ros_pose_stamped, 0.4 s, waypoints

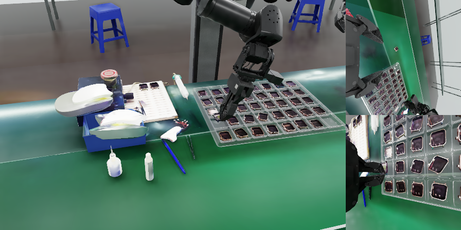R 416 -134 44, -1 -33 -94, 100 -3 0, 2. L 267 459 247, 76 -28 -59, -36 -93 -2, 92. Camera 1150 -482 650, -78 18 -60, 22 98 0
right_pose: {position: {x: 0.4158, y: -0.1341, z: 0.0441}, orientation: {x: 0.708, y: 0.686, z: -0.122, w: 0.117}}
right_gripper: {position: 0.0023}
left_pose: {position: {x: 0.2671, y: 0.4589, z: 0.2472}, orientation: {x: 0.876, y: -0.170, z: 0.445, w: 0.072}}
left_gripper: {position: 0.0924}

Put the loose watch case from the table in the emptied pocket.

right_pose: {position: {x: 0.4178, y: -0.1346, z: 0.0333}, orientation: {x: 0.707, y: 0.687, z: -0.121, w: 0.119}}
right_gripper: {position: 0.0000}
